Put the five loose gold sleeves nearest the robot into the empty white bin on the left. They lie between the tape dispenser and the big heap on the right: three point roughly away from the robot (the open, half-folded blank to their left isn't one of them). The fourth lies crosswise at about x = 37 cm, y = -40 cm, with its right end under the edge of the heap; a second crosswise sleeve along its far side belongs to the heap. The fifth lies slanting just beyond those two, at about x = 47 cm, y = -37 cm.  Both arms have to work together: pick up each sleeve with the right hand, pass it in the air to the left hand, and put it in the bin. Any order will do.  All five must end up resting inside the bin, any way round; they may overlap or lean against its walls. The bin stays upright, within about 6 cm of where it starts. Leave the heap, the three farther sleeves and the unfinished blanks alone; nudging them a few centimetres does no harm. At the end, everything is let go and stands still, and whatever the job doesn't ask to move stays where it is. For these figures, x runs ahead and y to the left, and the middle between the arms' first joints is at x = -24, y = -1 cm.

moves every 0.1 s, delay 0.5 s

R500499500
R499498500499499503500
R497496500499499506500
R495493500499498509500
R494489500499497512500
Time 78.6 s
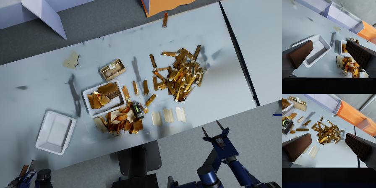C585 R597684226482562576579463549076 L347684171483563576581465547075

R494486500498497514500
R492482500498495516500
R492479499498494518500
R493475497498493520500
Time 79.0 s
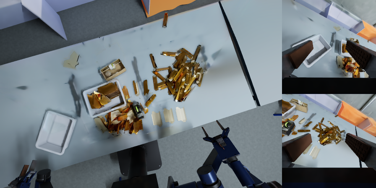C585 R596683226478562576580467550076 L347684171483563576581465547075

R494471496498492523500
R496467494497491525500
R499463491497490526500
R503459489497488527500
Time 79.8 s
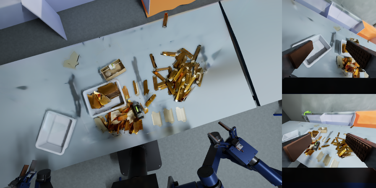C585 R590662223434540564574516566076 L347684171483563576581465547075

R541454480496479533500
R550459480497478533500
R560464481499476533500
R569472484499473533500
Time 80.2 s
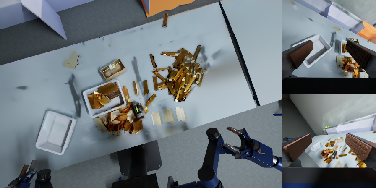C585 R595642217411508545544546577076 L347684171483563576581465547075

R578481487500471533500
R585493493501470532500
R589506500502469532500
R590520509503468532500
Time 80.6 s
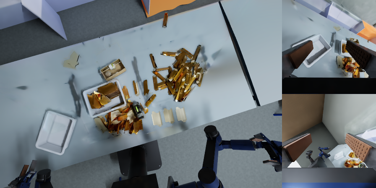C585 R614622208408463516490559580076 L347684171483563576581465547075

R589535519505467532500
R584549530507466532500
R575562542508466531500
R564573553510466531500
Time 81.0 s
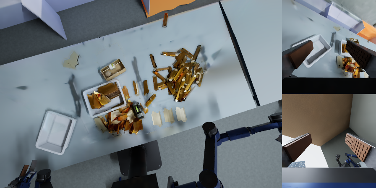C585 R649615203439423480431539562076 L347684171483563576581465547075

R549582562511467531500
R531589571512468530500
R512594579513469530500
R492595583513470530500
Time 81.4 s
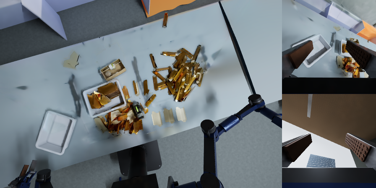C585 R688632213498410457402493518076 L347684171483563576581465547075

R471594585513471530500
R451590583513473530500
R432585580513474530500
R415577574512476530500
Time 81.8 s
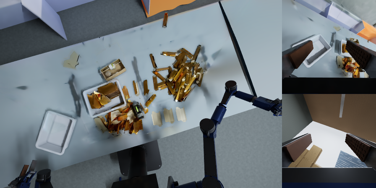C585 R707664236553427456415455472076 L347684171483563576581465547075

R401568565510478529500
R390559554509478529500
R383549543507479528500
R378539531505481527500
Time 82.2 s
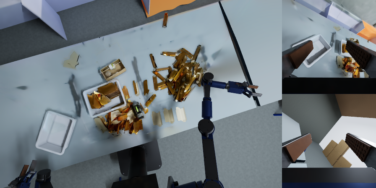C585 R694710277595475482470436429076 L347684171483563576581465547075

R377531518504483525500
R380523506503484524500
R384516494501485522500
R391510484500486520500
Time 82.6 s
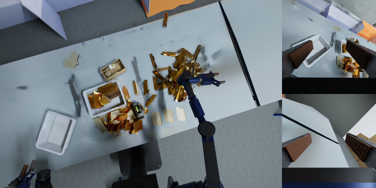C585 R650739303597520514523446419076 L347684171483563576581465547075

R399506476499488519500
R408502470498489516500
R417499465497489514500
R427499462497490513500
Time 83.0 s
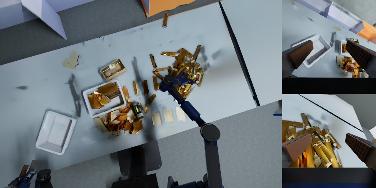C585 R598753309576552538559467427076 L347684171483563576581465547075

R437497461497492511500
R446496461496492509500
R456496464497493508500
R464497467497495506500
